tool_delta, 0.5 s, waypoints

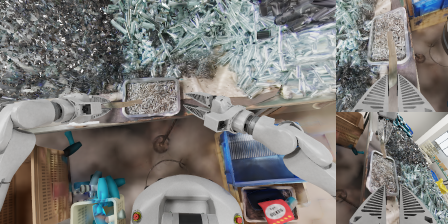R 60 668 254, -68 53 52, 7 -65 76, 35. L -268 733 258, 32 87 37, 4 38 -92, 22. Camera 796, -2 95 30, 100 2 0

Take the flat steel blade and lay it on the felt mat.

R499499500500500500502 L412520481486497487496
